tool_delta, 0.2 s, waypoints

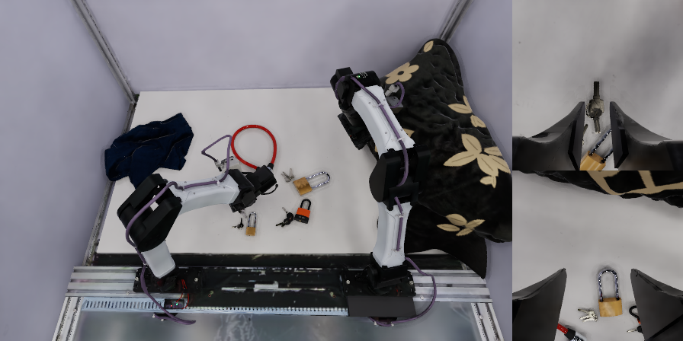R 280 784 566, 49 86 14, 30 -1 -96, 70. L -95 919 416, -26 82 50, 89 1 46, 26. Camera 965, -4 87 50, 100 4 0

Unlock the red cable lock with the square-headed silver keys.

R500500500500500500501 L496505513497500500499
